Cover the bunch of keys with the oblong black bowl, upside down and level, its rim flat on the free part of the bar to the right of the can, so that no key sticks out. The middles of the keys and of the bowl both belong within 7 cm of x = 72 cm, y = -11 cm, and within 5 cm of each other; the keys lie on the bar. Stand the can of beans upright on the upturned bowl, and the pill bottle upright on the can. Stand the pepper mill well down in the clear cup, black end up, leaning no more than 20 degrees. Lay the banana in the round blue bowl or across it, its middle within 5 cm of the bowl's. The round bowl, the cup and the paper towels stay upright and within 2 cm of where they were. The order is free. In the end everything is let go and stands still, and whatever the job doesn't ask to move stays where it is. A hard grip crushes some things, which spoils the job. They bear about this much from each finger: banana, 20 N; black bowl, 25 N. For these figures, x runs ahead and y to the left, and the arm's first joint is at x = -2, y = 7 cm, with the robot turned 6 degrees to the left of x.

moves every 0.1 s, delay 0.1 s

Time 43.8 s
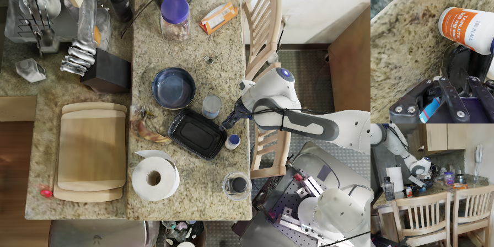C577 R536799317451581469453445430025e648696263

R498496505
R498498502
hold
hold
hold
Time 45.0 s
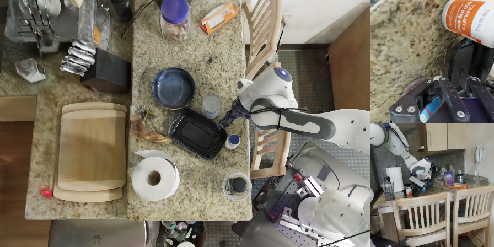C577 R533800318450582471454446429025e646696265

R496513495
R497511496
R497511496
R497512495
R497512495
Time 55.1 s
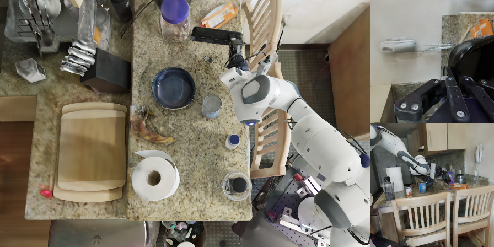C577 R543760397488515598497599485008e609697252

R498519514503496499500
R498516513503497499500
R499513512503498499500
R499511512503498499500
R499510512503498499500
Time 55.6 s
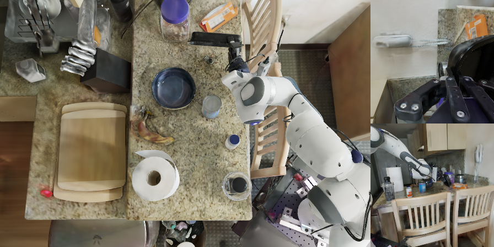C577 R542768398482514597498599486008e606700254

R500509512503499499500
R500509512503499499500
R500507511503499499500
R500504511503500499500
R500501511503500499500
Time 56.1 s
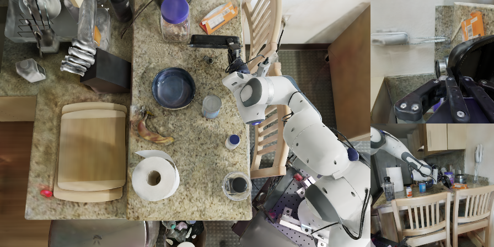C577 R542772398479514597499599485008e605701255

R500499511503500499500
R500498511503501499500
R501498511503501499500
R500499510503501499500
R500499508503501499500
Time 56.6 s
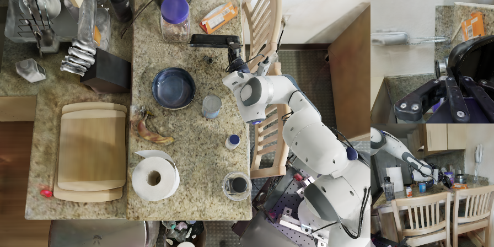C577 R542772400479514597499599486008e604701256

R499499504
R499499502
hold
hold
R501499499
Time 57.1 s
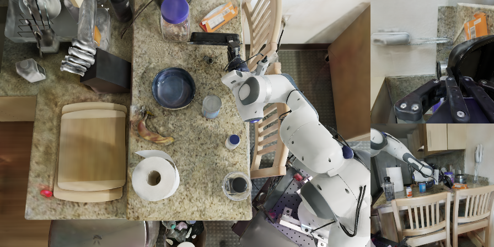C577 R542772401480511597500599488008e603703257

R501499499
R501499499
R501499499
R501499499
R501499498
R501499499
R502508499503499501500
R503517500506499503500
R502521499505499502500
R502525498503499502500
R500518498
R500510499
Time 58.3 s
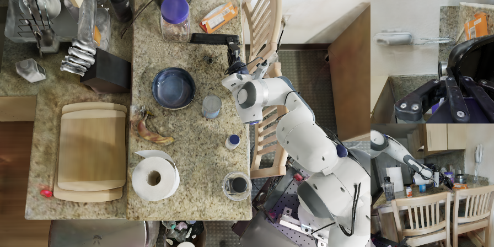C577 R542776402479506598498600493008e601704257

R501511491493503500500
R501514482486506500500
R501517476481508499509
R498515472478508498509
R497520470477507497519
